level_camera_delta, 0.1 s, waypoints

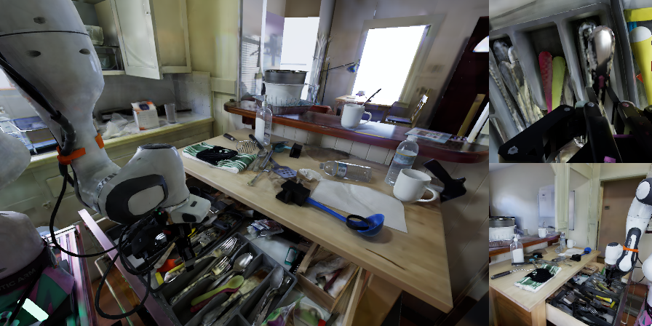R -141 502 366, 12 99 -8, -53 13 84, 14. Camera 415, 1 45 89, 100 -3 0

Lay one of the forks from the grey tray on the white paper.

R499488491500498498486
